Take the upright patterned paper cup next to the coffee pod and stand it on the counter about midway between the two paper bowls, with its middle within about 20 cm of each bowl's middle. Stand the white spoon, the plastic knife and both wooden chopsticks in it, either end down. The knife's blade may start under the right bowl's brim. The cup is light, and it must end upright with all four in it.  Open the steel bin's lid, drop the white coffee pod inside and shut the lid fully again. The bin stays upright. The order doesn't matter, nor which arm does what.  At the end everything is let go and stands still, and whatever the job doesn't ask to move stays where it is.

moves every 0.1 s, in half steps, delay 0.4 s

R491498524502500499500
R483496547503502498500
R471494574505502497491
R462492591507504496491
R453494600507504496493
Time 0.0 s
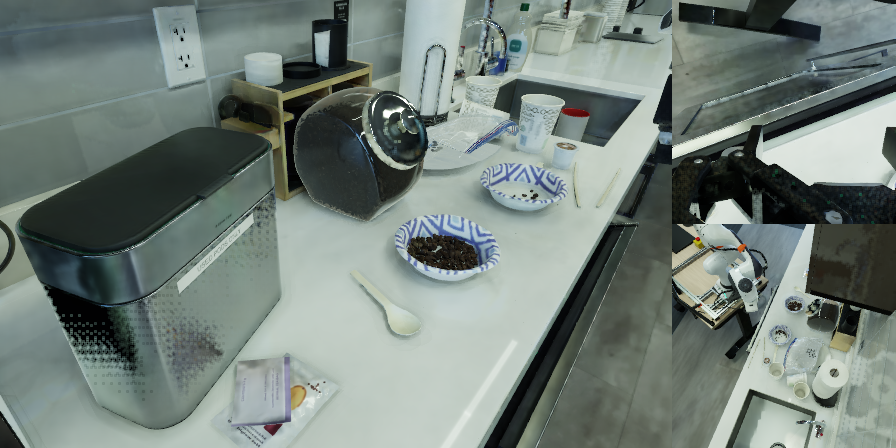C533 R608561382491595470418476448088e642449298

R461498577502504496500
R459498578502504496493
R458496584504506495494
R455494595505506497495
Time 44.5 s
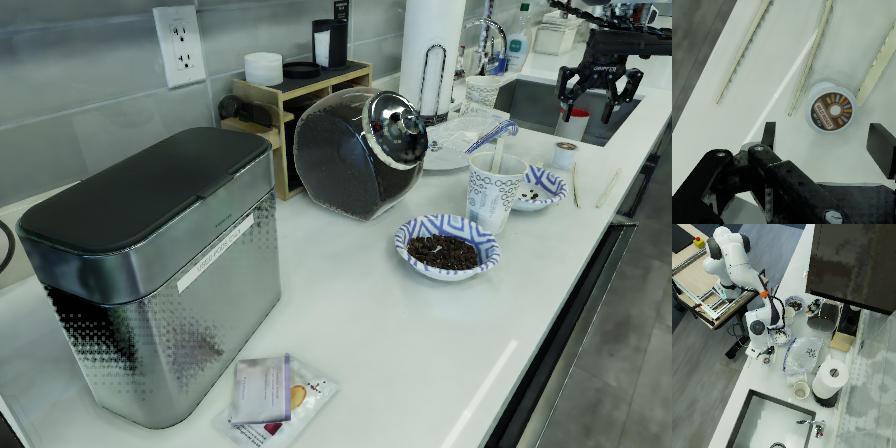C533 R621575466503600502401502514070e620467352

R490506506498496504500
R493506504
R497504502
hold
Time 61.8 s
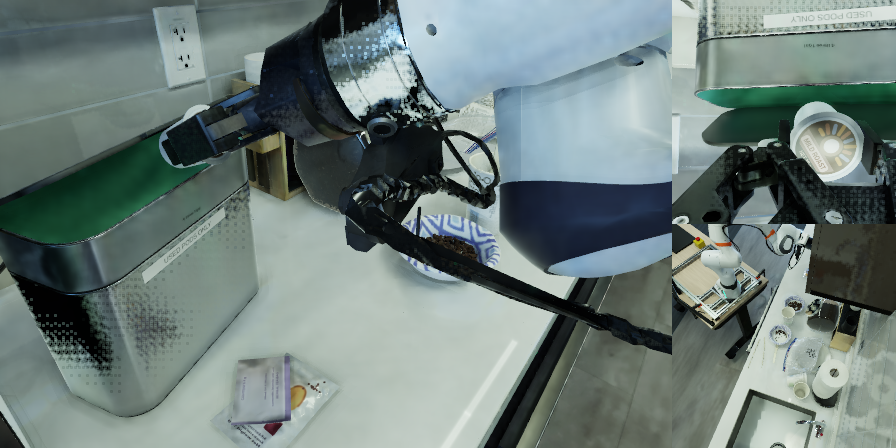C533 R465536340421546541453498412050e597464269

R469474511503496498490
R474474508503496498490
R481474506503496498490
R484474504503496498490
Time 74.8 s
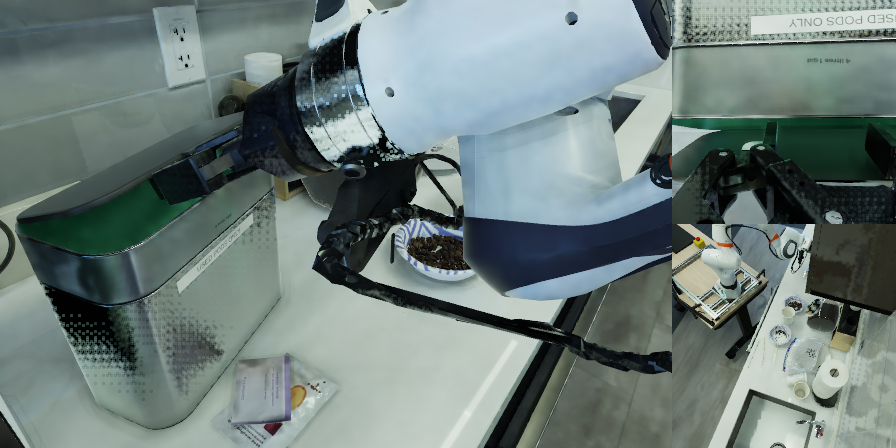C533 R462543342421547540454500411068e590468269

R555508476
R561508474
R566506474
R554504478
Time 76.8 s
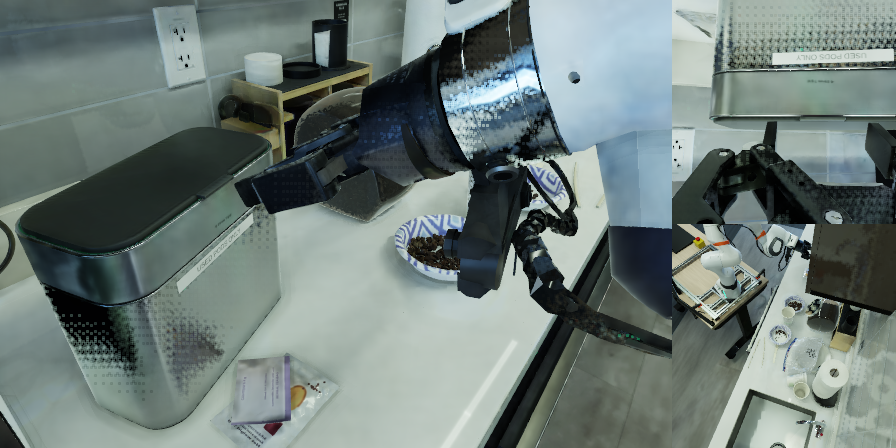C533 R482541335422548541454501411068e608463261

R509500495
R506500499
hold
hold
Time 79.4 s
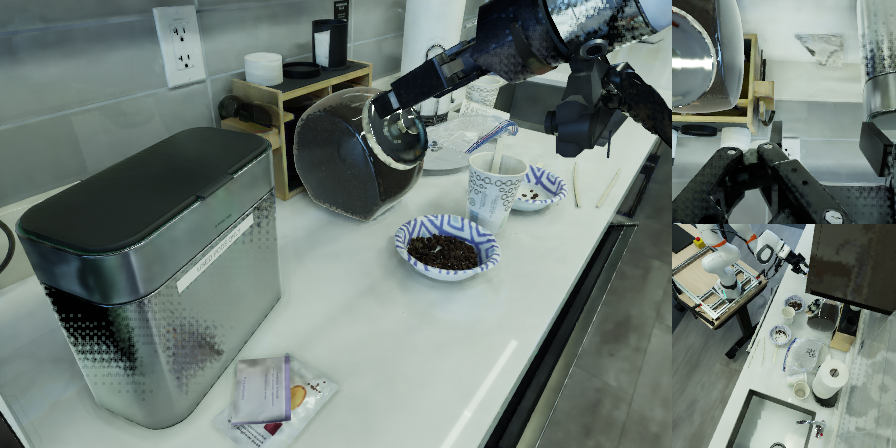C533 R514535370438559552436501423060e628452278

R541522552487520485500
R542524554486520483494
R550528559483522482494
R559528568482524480500
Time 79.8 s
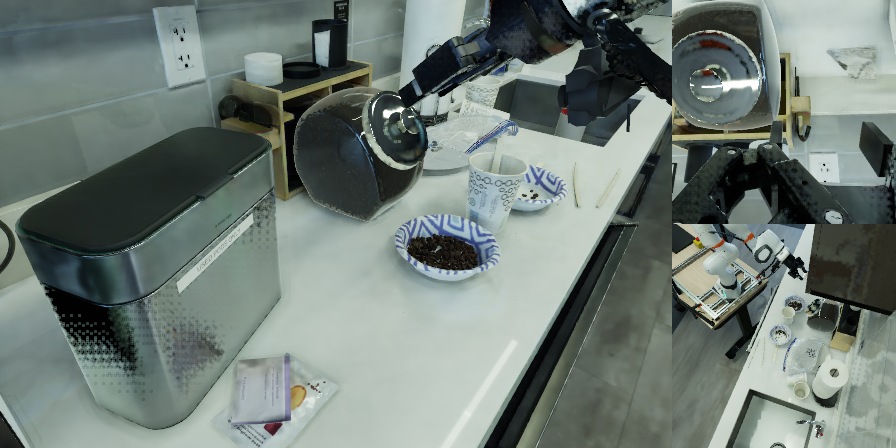C533 R522535378448566554427499432060e636450283

R545526555486518483500
R546528557485518481500
R551532561483520482500
R558534570480522481500
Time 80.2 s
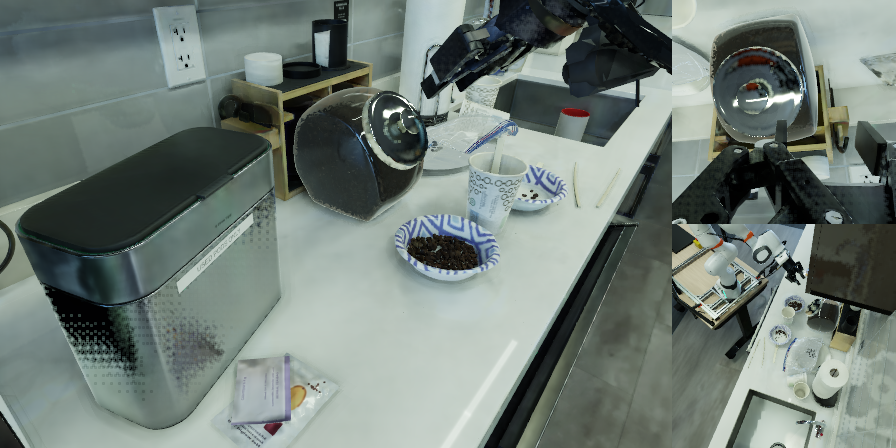C533 R530535386457572555419498441054e640450286

R544530558484518484500
R545532559482518485494
R549536562479520484494
R558538570477522483500
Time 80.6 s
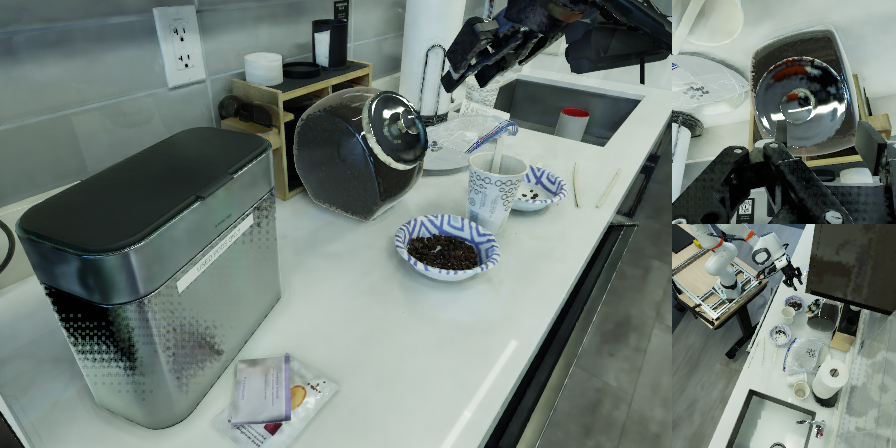C533 R539537395467577554413498450054e641449289

R547534558482518485500
R549536562482518485500
R554540566479520484500
R565544574478524485500
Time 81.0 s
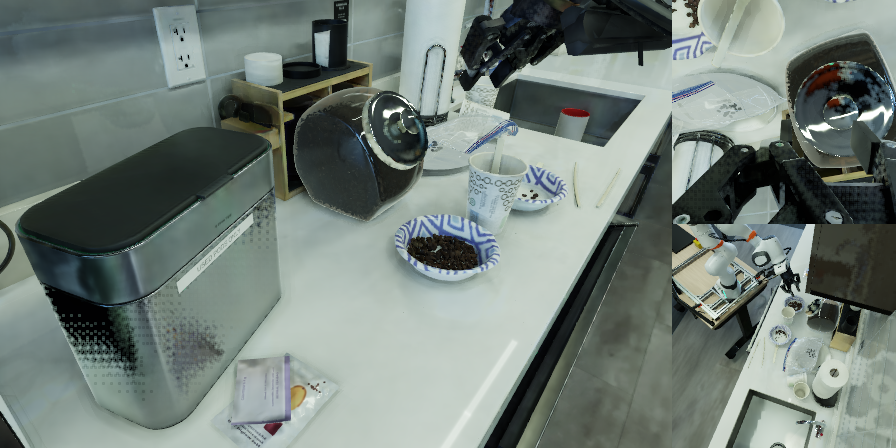C533 R546539403475582551408497460048e640449292

R554538566480520486500
R555542568480520486495
R557546569479520487495
R566548575477522488500
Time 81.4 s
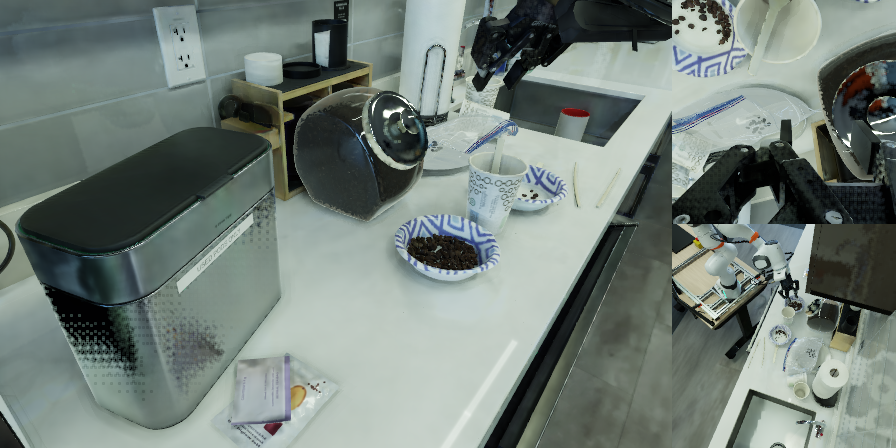C533 R553541410483587546405497470048e637448297

R555542565480518489500
R555546565480518489500
R558550566478520490500
R564554572476524491500
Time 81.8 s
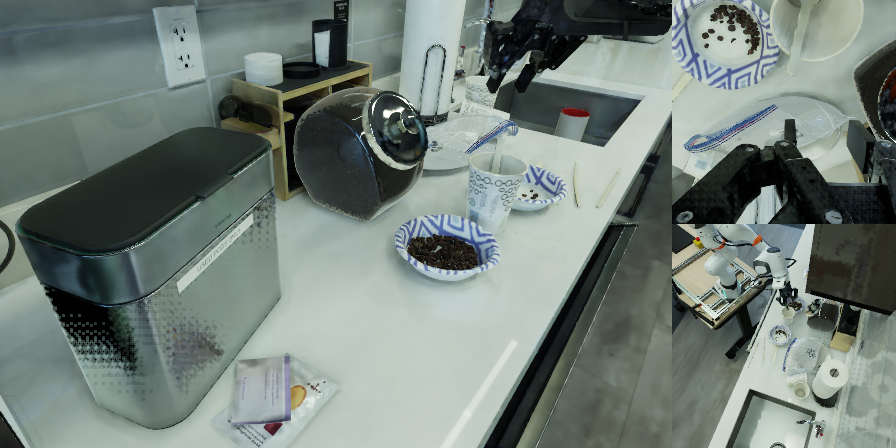C533 R561545419489591540402497481043e634448303

R555548561481518490500
R554552563479518491494
R557554564477520492494
R565558569474522492500
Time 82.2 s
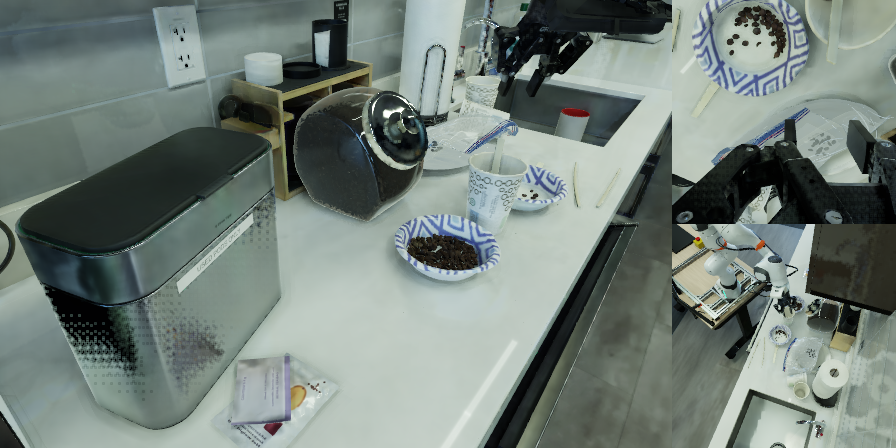C533 R569549427494594534400496492043e630449309

R555552561477518492500
R556554562477518492500
R556556562476520495500
R564560567475522496500
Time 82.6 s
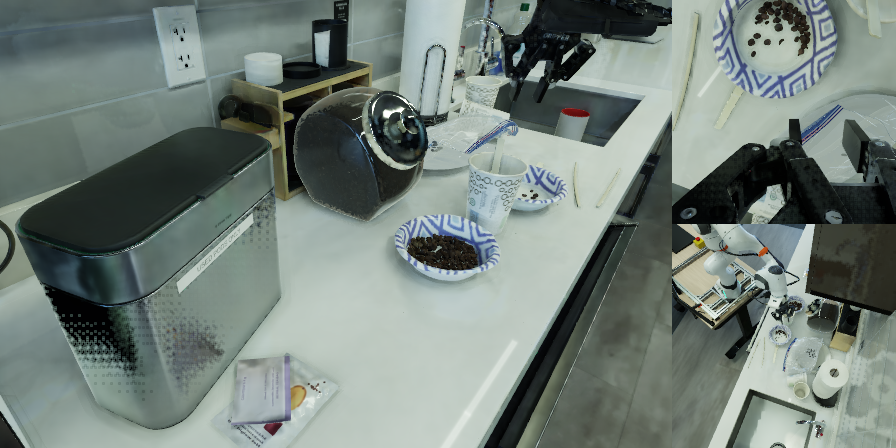C533 R576554435497596526400497503037e627450317

R556552558479516496500
R557556560477518497495
R559560559476520498495
R564564565473522497500
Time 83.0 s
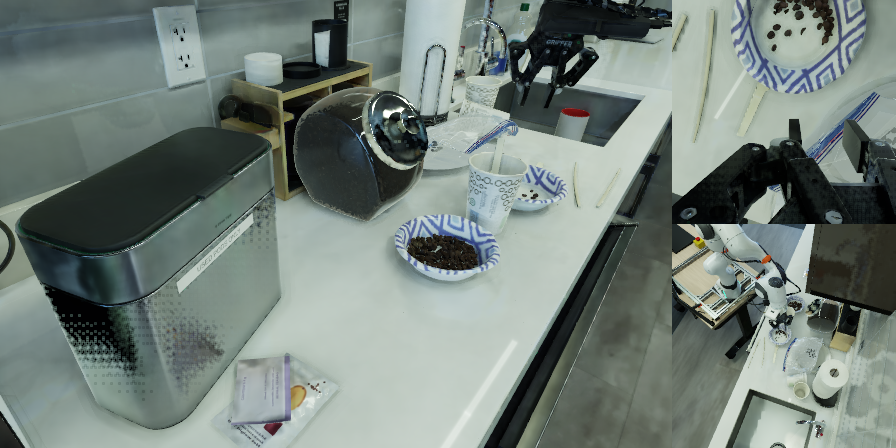C533 R584558443499598518401497514037e624453326

R555558556477518497500
R553566557477518499500
R552572555475520500500
R557576555473522501500
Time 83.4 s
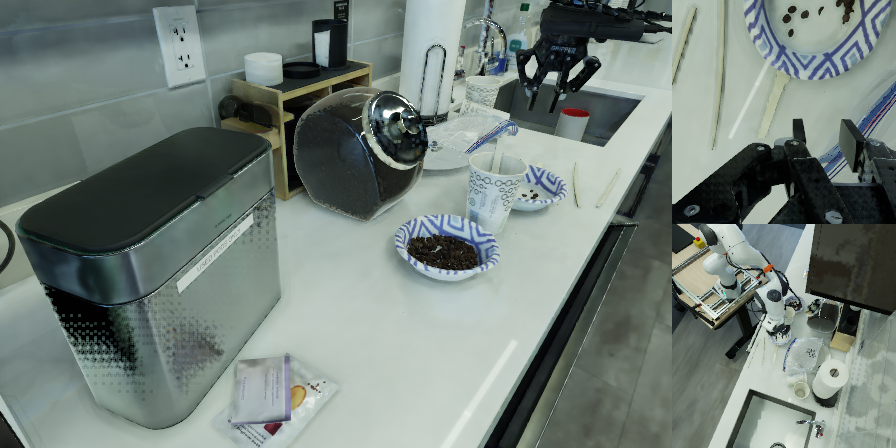C533 R591563451499599511403497525032e622457335

R551568549477518499500
R544570541478516501500e486566581
R535568533480514502500e488564571
R531564526482514501500
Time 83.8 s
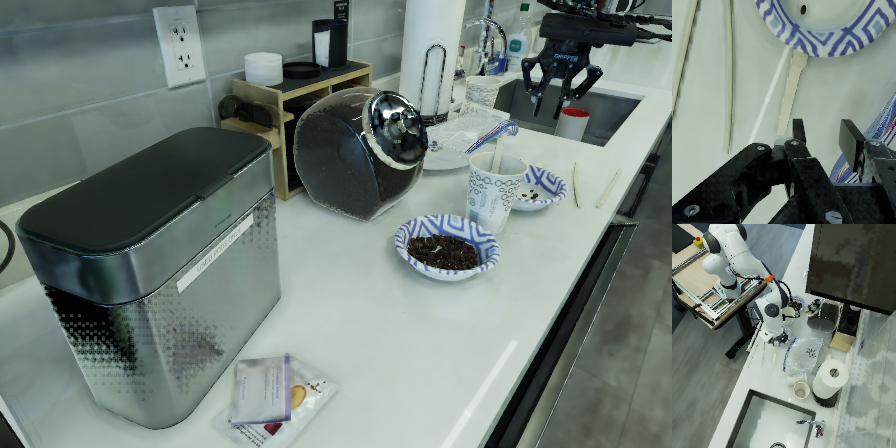C533 R598569459498600503406497535032e620463345

R527560519483510498500
R524554514483508498500
R522548510484508500500
R524544509486508499500
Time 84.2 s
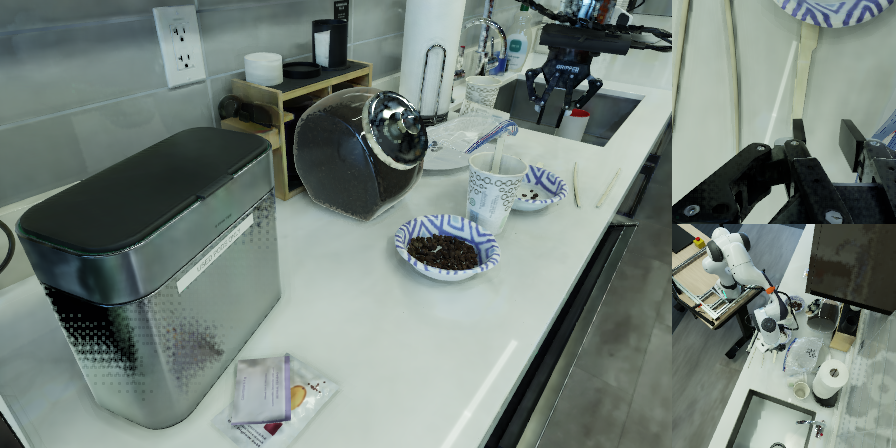C533 R602576464495600497410497543032e619469353

R527542507486508499500
R528544505486508499500
R525544504486510499500
R523540501487508498500
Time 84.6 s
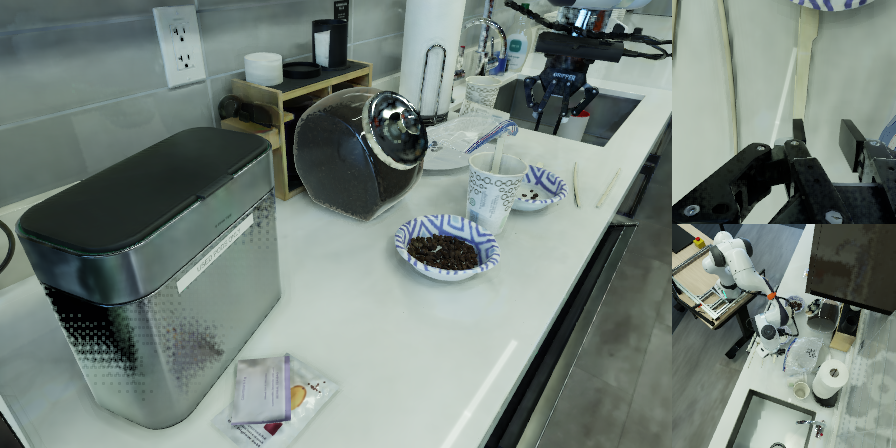C533 R603579467493600494411497546032e619473358

R520536498489506497500
R518532495489506497500
R517528493489504497500
R517528490489504497500
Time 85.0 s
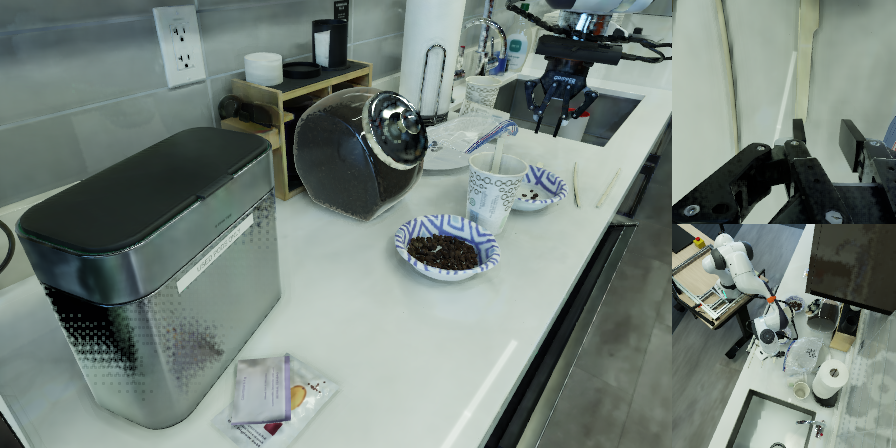C533 R605581469492599492412497548032e619475360

R517528490489504497500
R518526495491504496500
R512520498494504497500
R505510501
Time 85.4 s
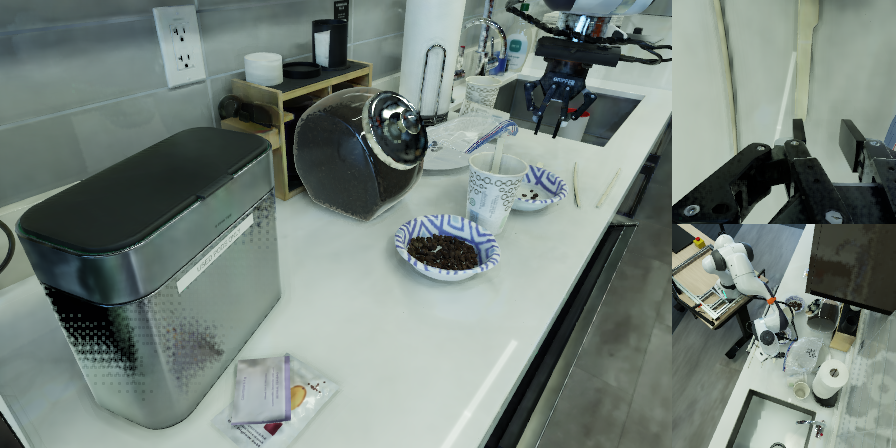C533 R605582469492599491412497548032e619477361

hold
R497496499
R499494498
R500496496
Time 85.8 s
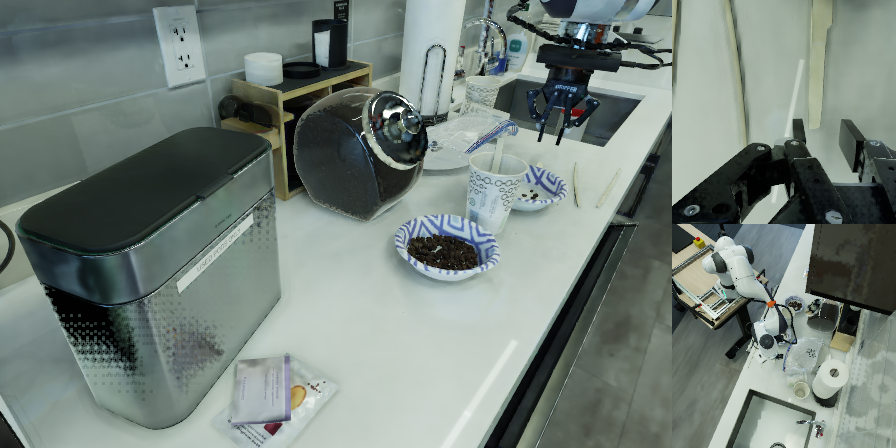C533 R607586468493599487413500550032e619479363

R501498495
R501498495
R501498495
R501498495
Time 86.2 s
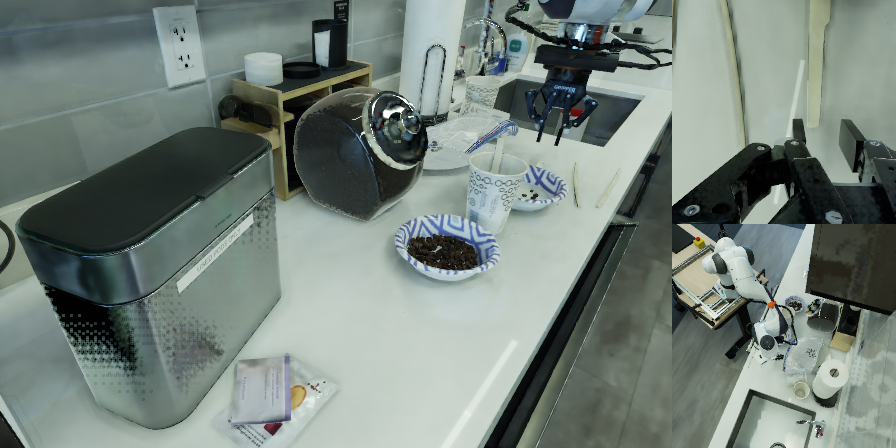C533 R607586468493599487413500550032e619480364

R502498496
R501498495
R501498495
R500498496
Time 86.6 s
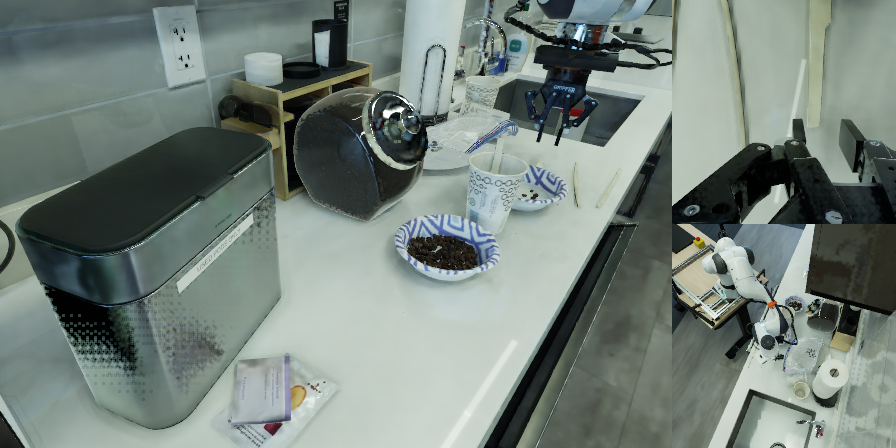C533 R607586468494599487413501550032e619479363

R500498496
R500498496
hold
hold
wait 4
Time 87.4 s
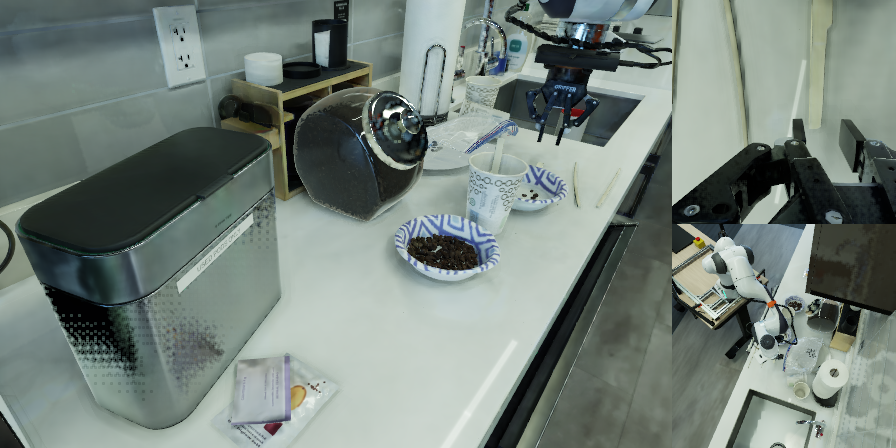C533 R607585468493599487413501550032e619479363

R498512501
R495522499
R491540496503502501500
R486552496503504501500
R488556500
R490552503
R494546510
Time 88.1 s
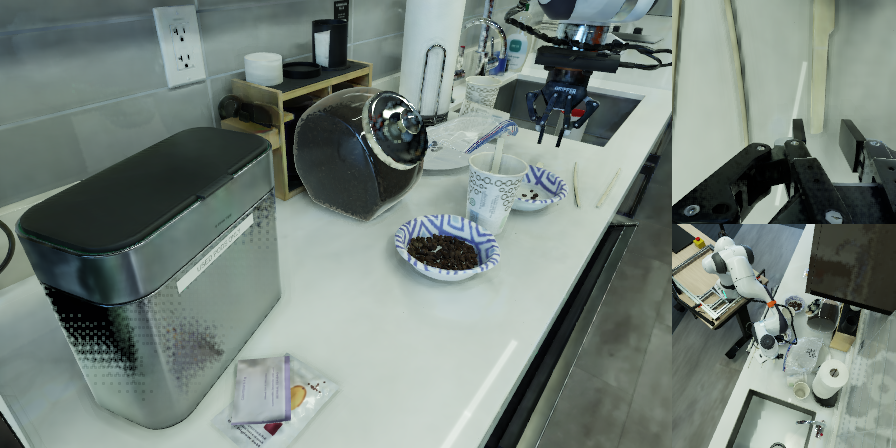C533 R606587466493599487413501550032e619479363

R495538512
R495532515
R495528515
R495524515
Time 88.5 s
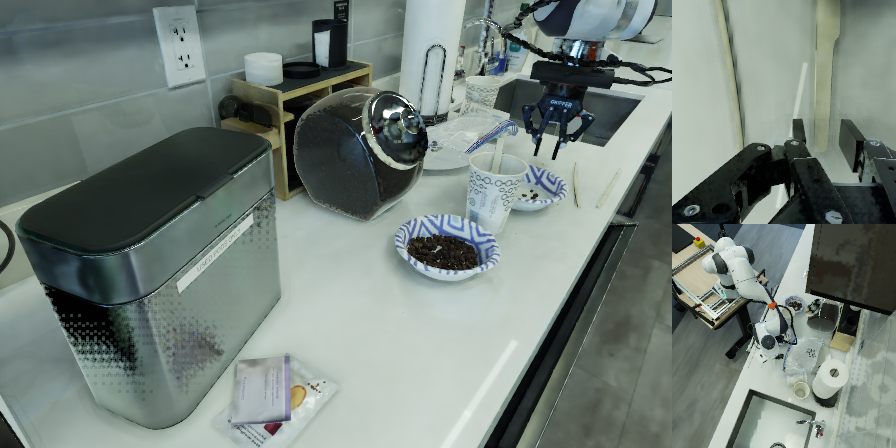C533 R605593464493599486414501550032e619479363

R495524515
R495524515
R493526516
R493526516
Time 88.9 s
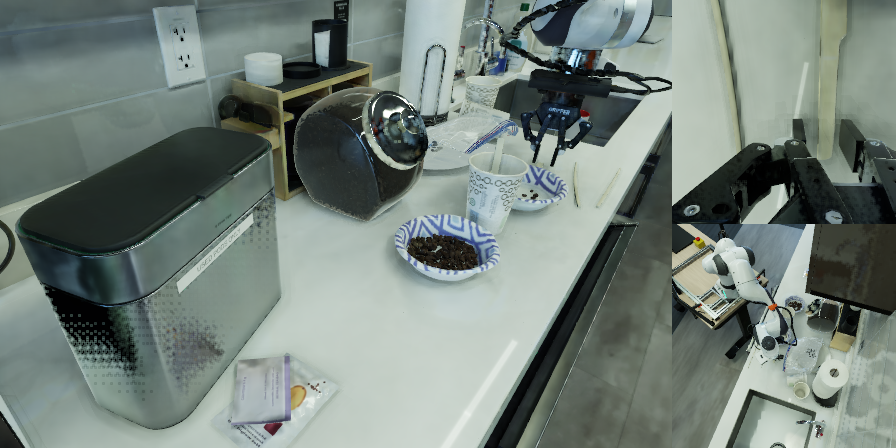C533 R606596464494599487414502550032e619481364

R493526516
R495522515
R495520515
R495520515503502501468
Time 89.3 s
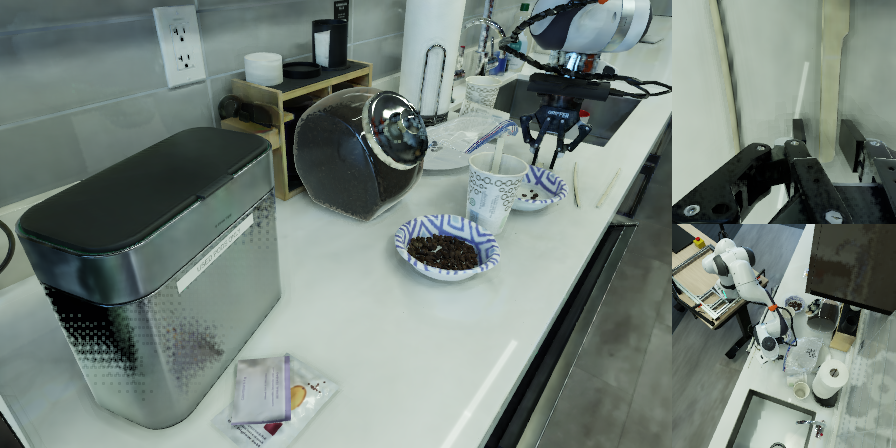C533 R606598464494599487414502550032e619481365

R495520515503502501468
R495520515503502501471
R499520510501502502481
R499520507500502500489
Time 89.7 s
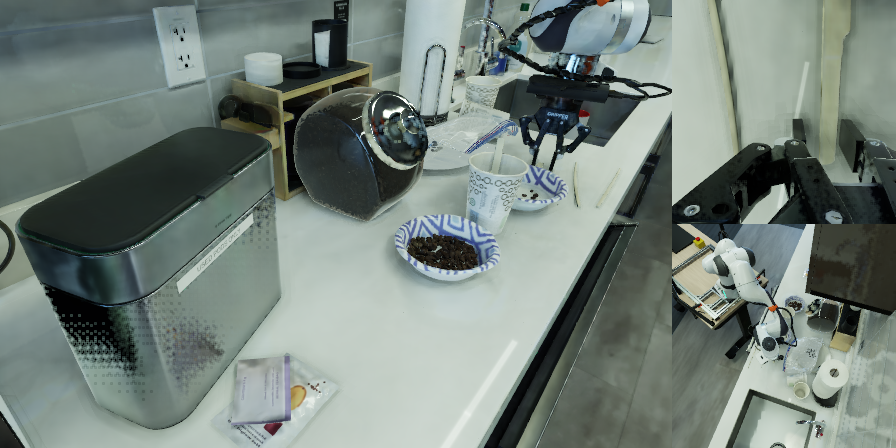C533 R606598465494599487414502550028e618481365

R499520507500502500489
R499520507500502500489
R499520507
R499520507
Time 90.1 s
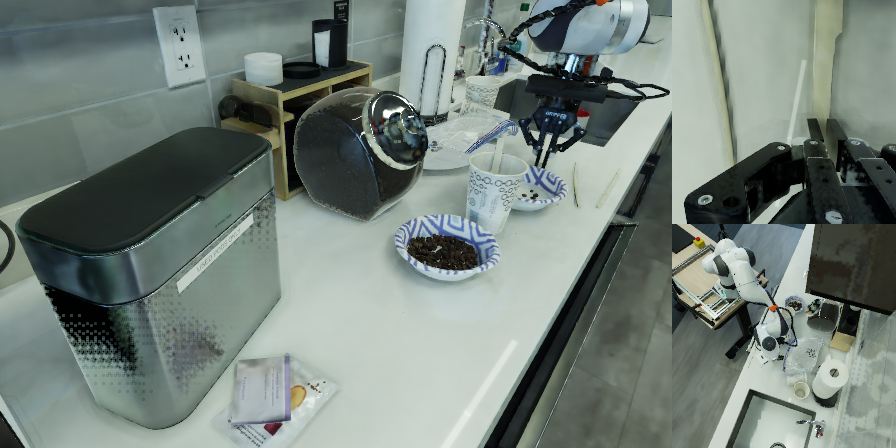C533 R605598465493599488414501551011e619482365

R499520507
R499520507
R499510507
R499498507
R507498521
R517498534
R527480551
R532464560502500499490
R525426548505500497490
R512392530506498494490
R497372506514498488490
R488358484521500481490
R482356464528502477490
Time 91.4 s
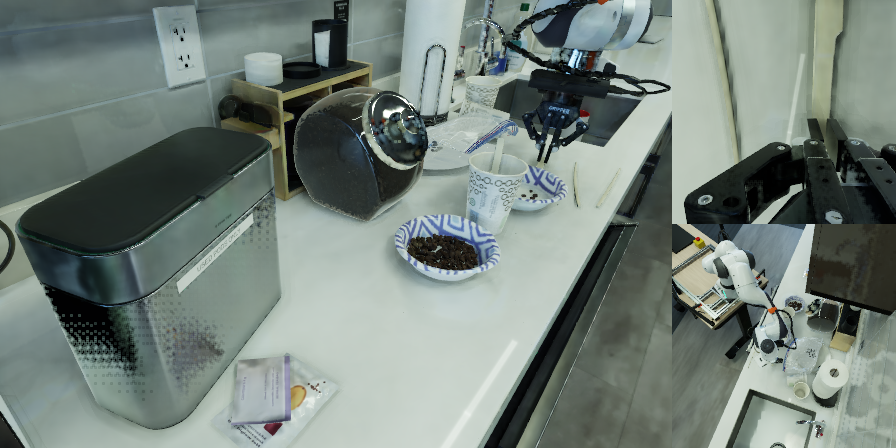C533 R609595472493599491415499553011e619482366

R477362448535502476490
R486406448524502482490
R498446453513502490490
R512478468504500495490
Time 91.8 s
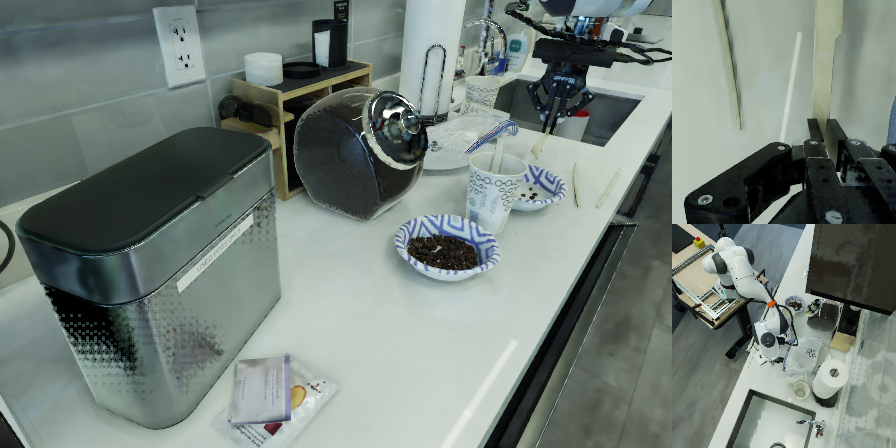C533 R608577476500600501415499552011e619476360

R521494484
R518498492
R511494496
R504490495
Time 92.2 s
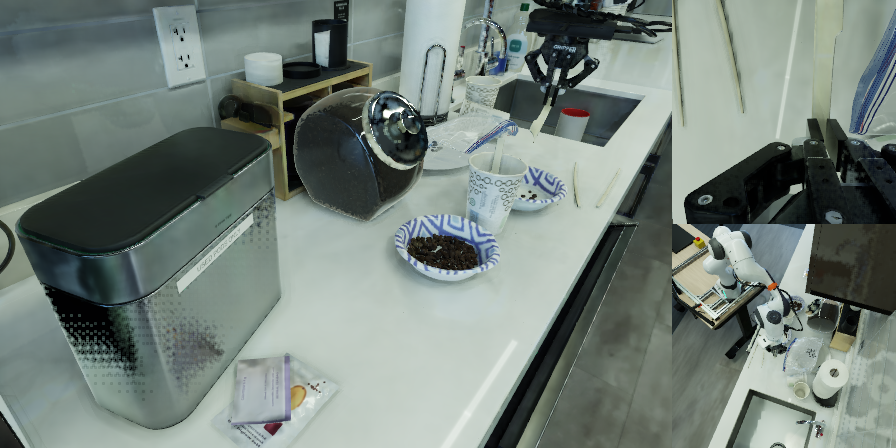C533 R604566470506599510415499553011e617467350

R500488496
R498490497
R499494498
hold
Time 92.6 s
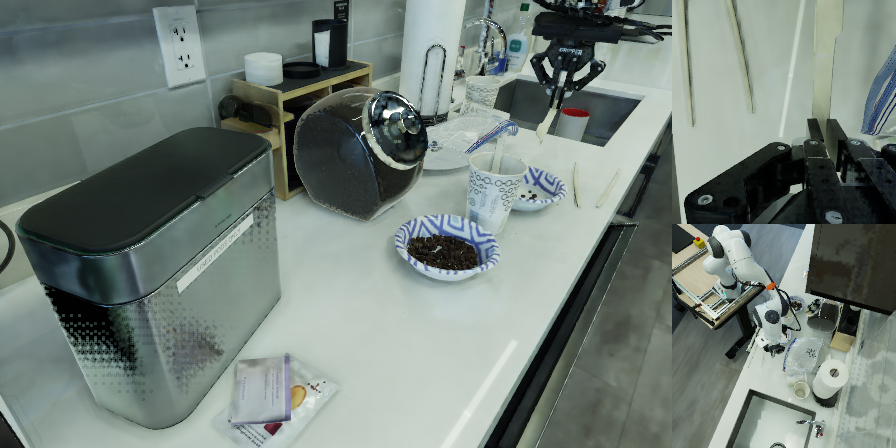C533 R606566470507599511415500553011e618466349

hold
hold
hold
hold
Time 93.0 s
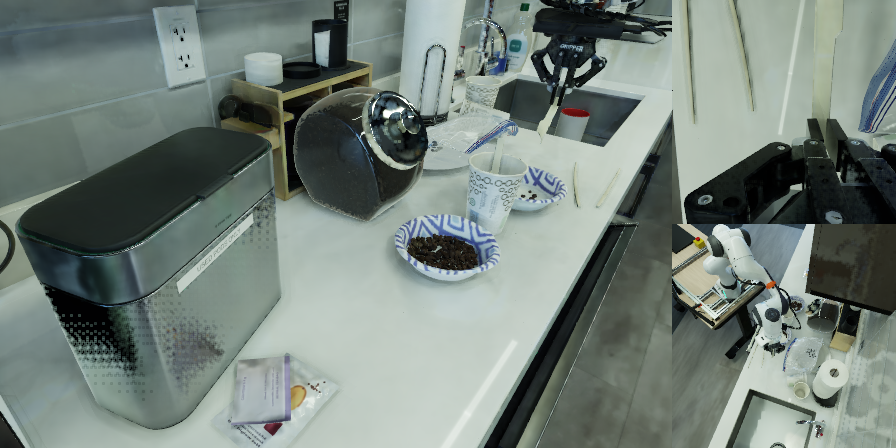C533 R606565469507599512415500553011e617465348

hold
R490488490509498495490
R480476477516496491490
R460452454528494484490
R444434430536492482490
R434420413540490482490
R435416401543490482490
R438416399544488484490
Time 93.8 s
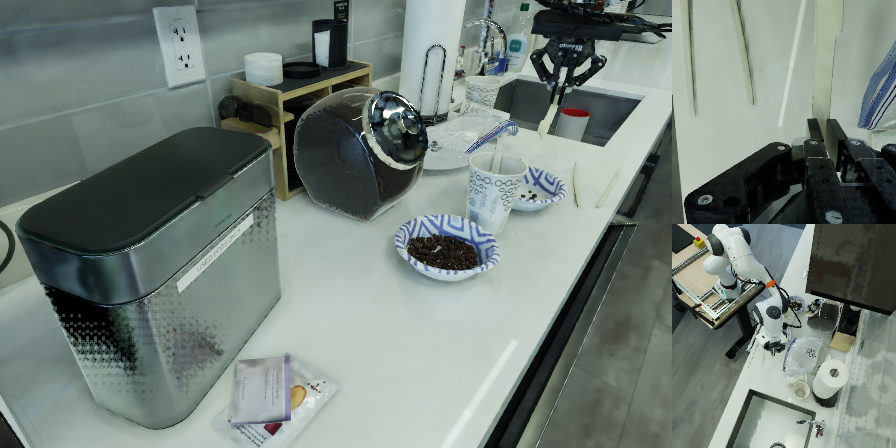C533 R604563469513597518414502551011e618462343

R444418401545488486490
R444420405546488488490
R443420408546488488490
R440420407546488488490
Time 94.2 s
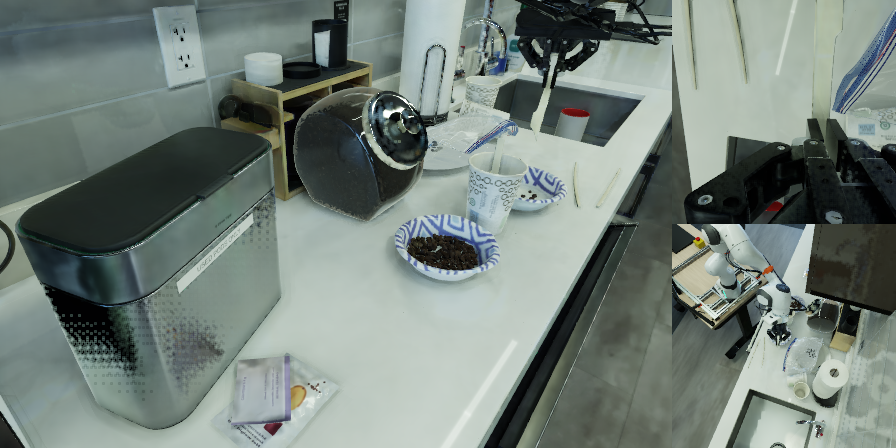C533 R594551459525588540411504545011e621455329

R441418405545490486490
R448426408541492488490
R452436412535494489490
R458444418534496490490
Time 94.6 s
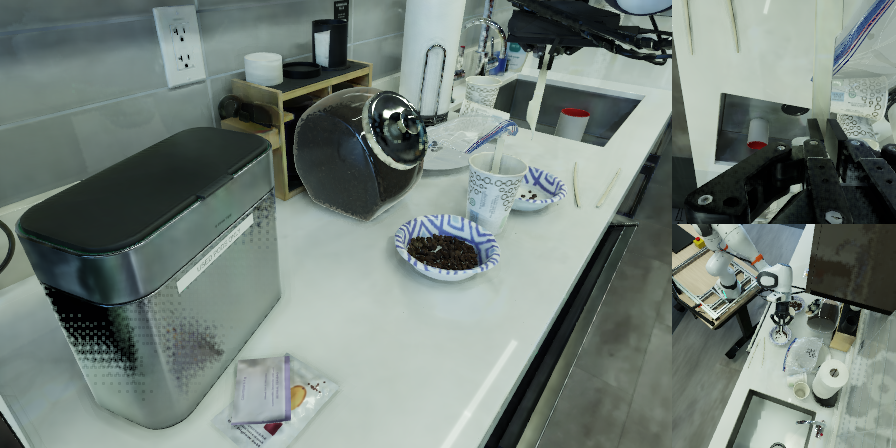C533 R584540447527573563408502538011e628450315

R476458442524498493490
R475466443522500494490
R472470438520500495490
R461470428522500494490
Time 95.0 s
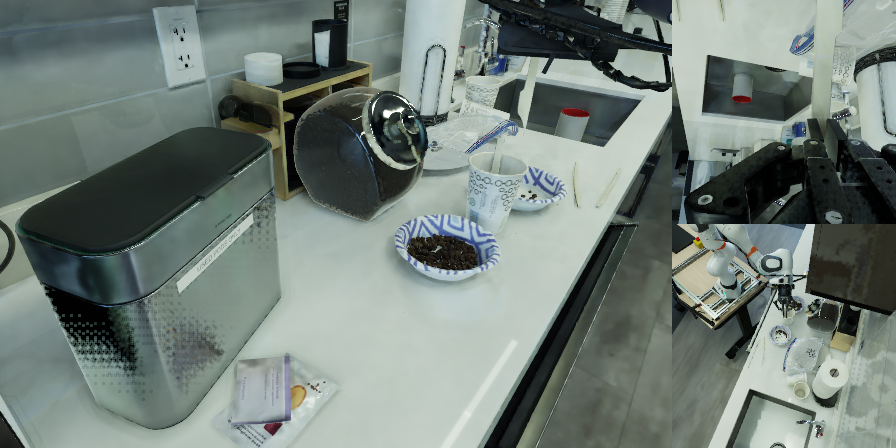C533 R574531433527558577406501533011e634448306

R469474442518500495490
R468484440518498495490
R467494438520498495490
R465502435520498495490
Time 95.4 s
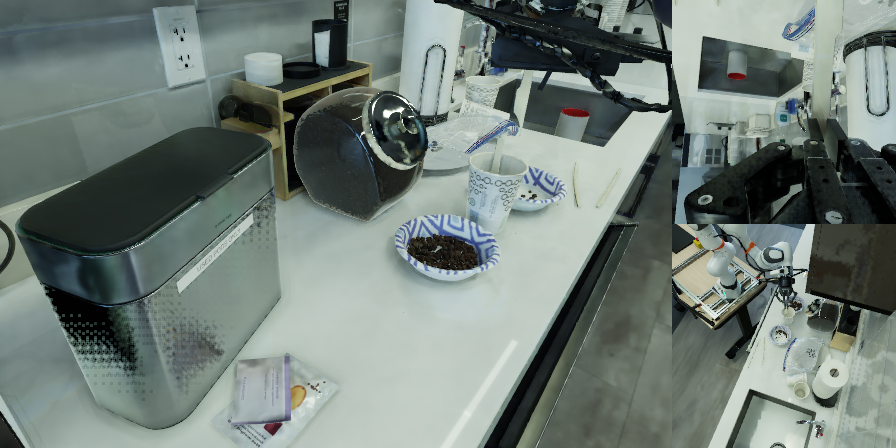C533 R568528424527549583405501531011e636448302

R474530450516500496490
R487556473511502499490
R495566496506504499490
R498578508
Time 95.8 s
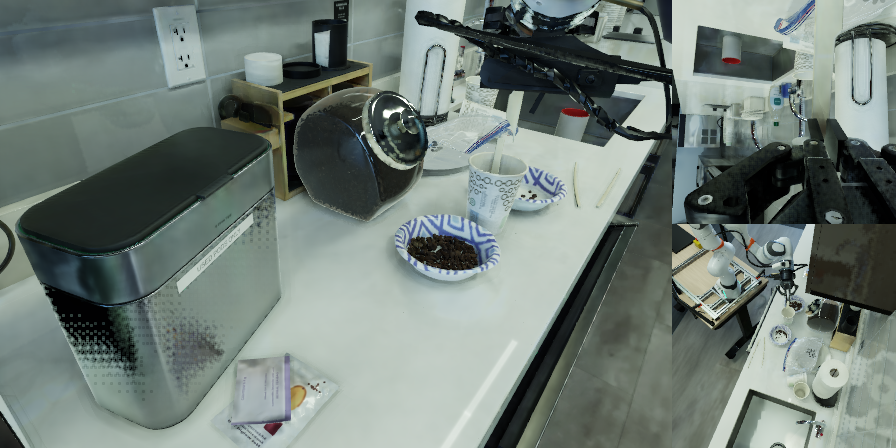C533 R563529414526542587404501529011e635448300

R494580510
R494572510
R494564510
R494554510
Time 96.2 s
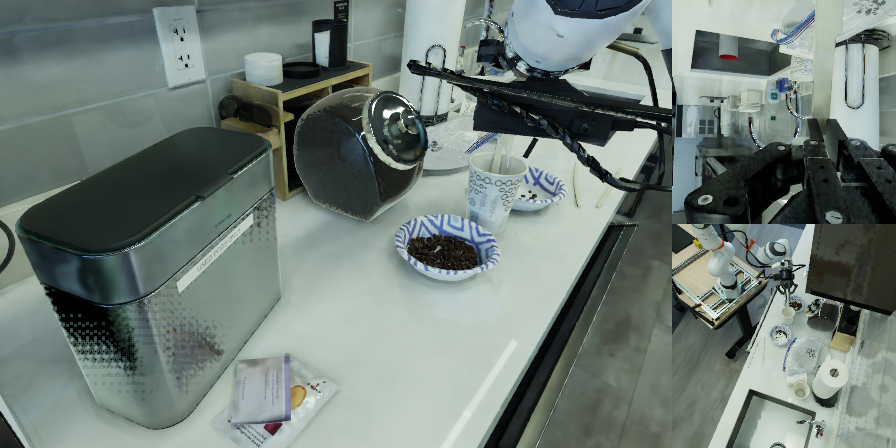C533 R562538410526539588404500528011e632448301

R494544510
R494536510
R494522510
R494516510
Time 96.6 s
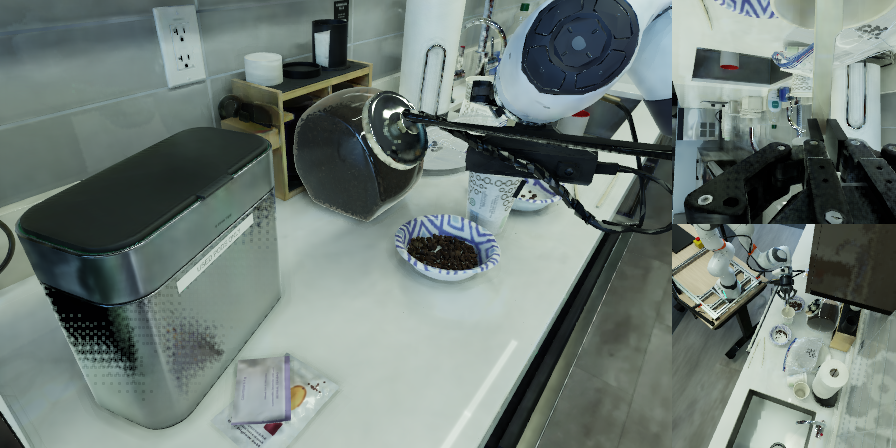C533 R562549410527539588404501528011e626449306

R494512510
R493512511
R494514510
R494516510
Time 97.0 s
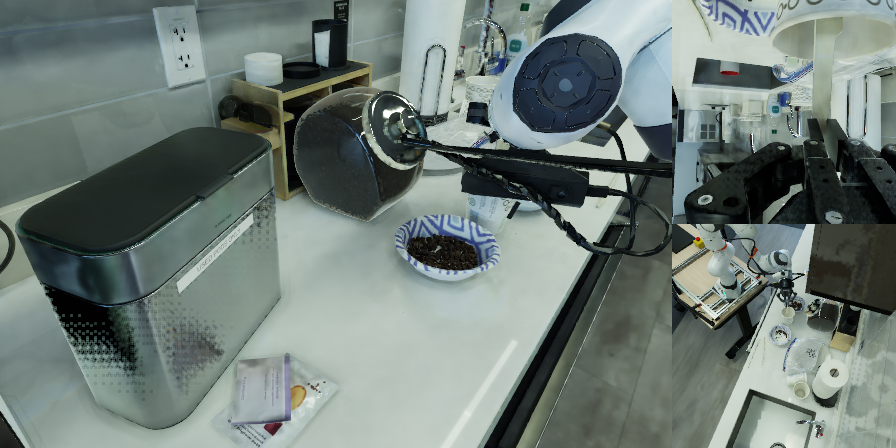C533 R562555410527539588404501529011e622449309

R493514511
R493508511
R493502511
R493498511503502501522
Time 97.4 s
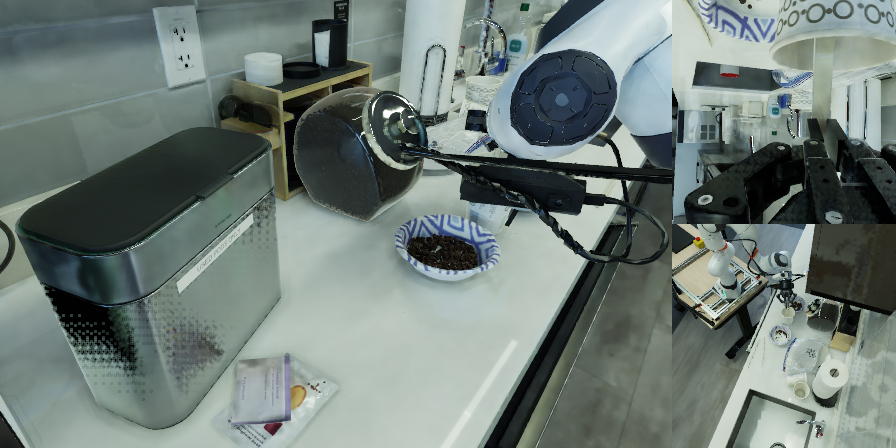C533 R562557410527539588404501529011e621450310

R492494509503502501522
R492496509503502501521
R493498508503502501513
R497502506
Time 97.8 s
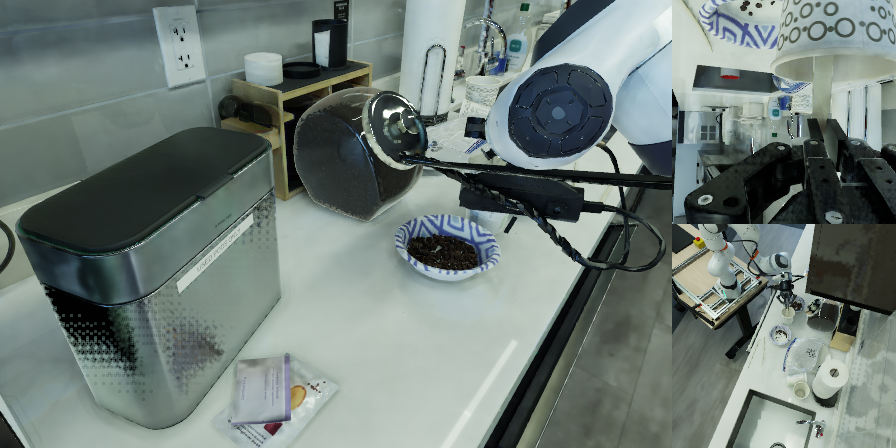C533 R562559410527538588404501529011e619450311

R498502504
hold
hold
hold
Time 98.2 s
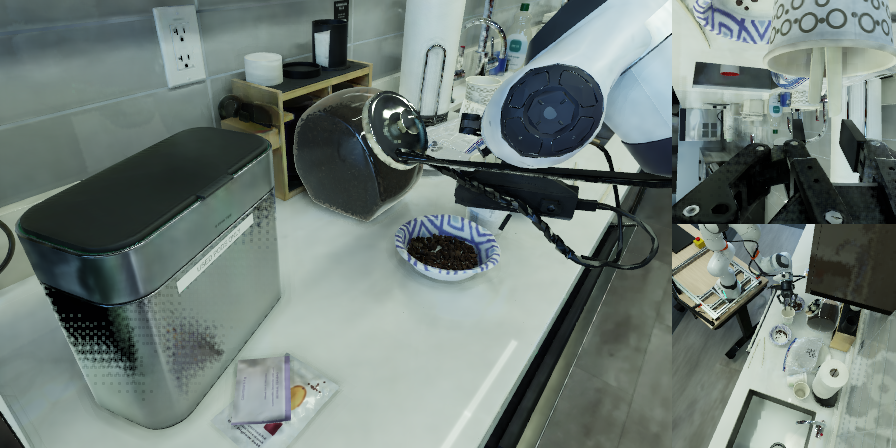C533 R561558411527537589404500530032e618450311

hold
hold
hold
hold
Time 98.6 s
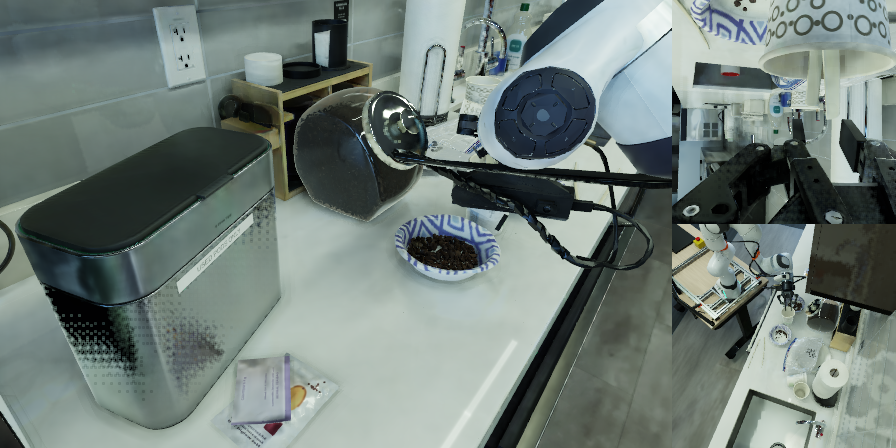C533 R560558411528537589405500530032e618450312

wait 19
R495482482
R490462466
R519462464488504502500
R551470469475510505500
R577492490467512507500
R588512510465512511500
R592528524463512512500
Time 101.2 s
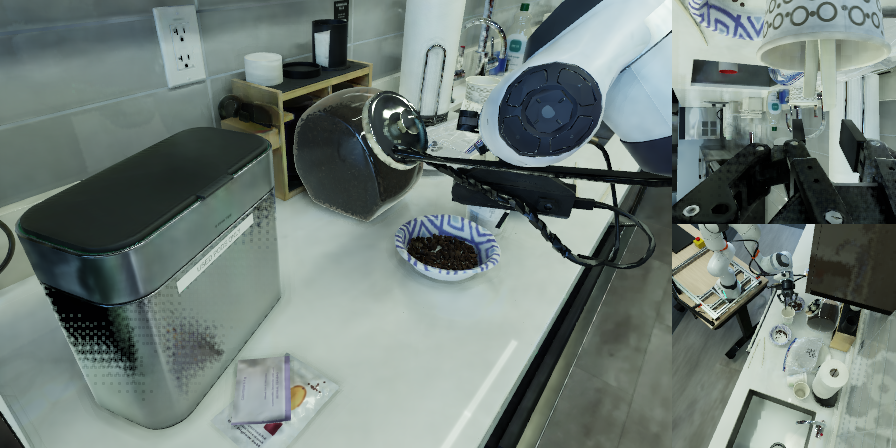C533 R560555409527537589405498530032e621450309

R592540528463512512500
R586542529463512512500
R583542529464512514500
R579540529465512515496
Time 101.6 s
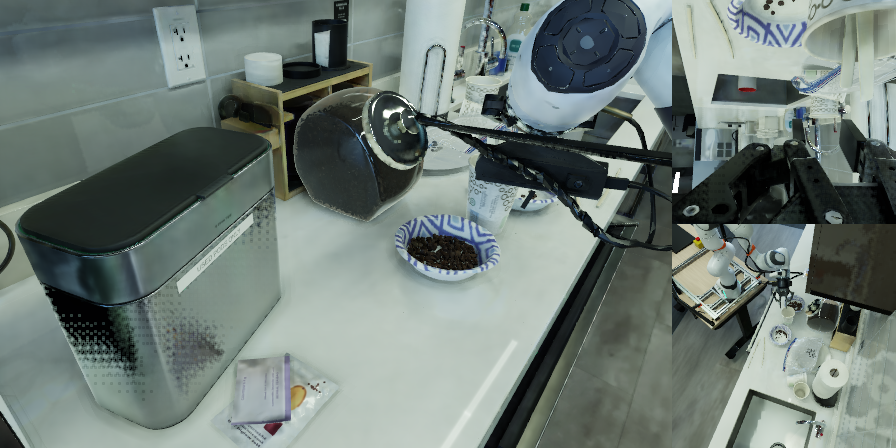C533 R572555409531549581407499537032e629448305

R580540531463512516500
R578538532466510517500
R579538533466510517500
R577540534467510519500
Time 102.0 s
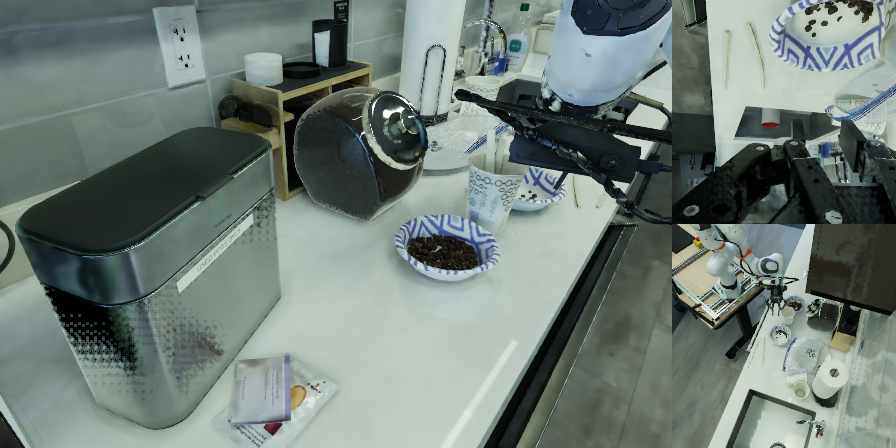C533 R585561414534563570410500543032e633448304

R574542534469512518500
R571550536470512520500
R567556538470512520500
R559556540471510519500
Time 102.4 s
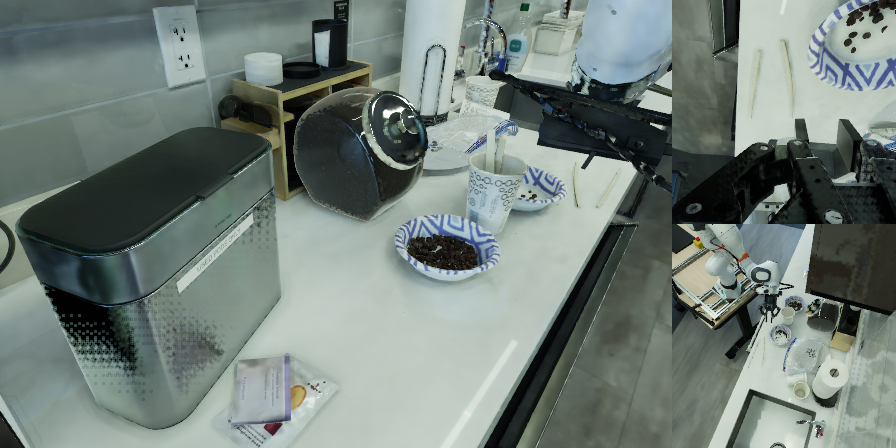C533 R598566418533576557413500550028e636448306

R542542538479506512500
R532540537485506511500
R524540535487506510500
R523540533487504510500
